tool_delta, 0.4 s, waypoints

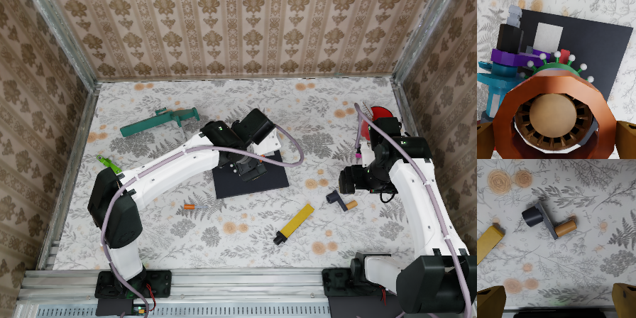R 303 798 368, -1 99 14, 100 1 1, 75. L 8 783 465, 17 88 45, 43 34 -84, 81. Camera 965, -2 87 50, 100 2 0

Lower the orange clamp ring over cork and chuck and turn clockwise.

R500500500500500500499 L495501515499499500498
